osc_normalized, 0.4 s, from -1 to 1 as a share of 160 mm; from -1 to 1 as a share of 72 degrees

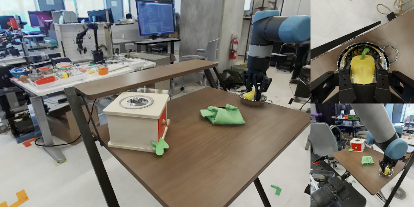R 631 -215 35, 0 0 -100, -87 50 0, 38. Camera 354 556 322, 69 -61 -39, -68 -73 -4

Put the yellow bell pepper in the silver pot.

[-0.003, -0.001, -0.002, 0.000, 0.000, 0.000, 0.88]
